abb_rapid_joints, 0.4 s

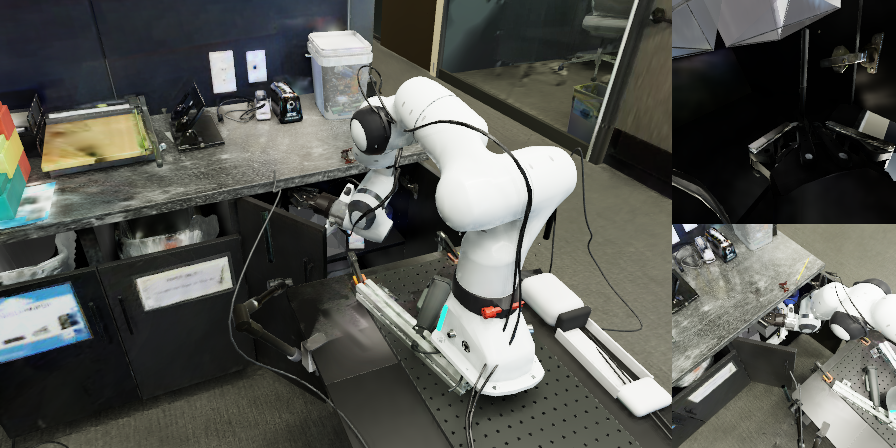R joints 10 77 -8 -85 145 91 -149, 738 220 299, 68 72 16, -73 64 25, 9. Camera -589 482 1097, 78 -25 -57, -30 -95 0
MoveAbsJ [10.4,77.1,-8.3,-84.6,145.0,90.5,-148.5], vmax, fine, tool0;
g_MoveTo 8.5;

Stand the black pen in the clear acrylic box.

MoveAbsJ [11.4,88.2,-6.7,-73.8,148.9,94.1,-154.6], vmax, fine, tool0;
g_MoveTo 0.0;
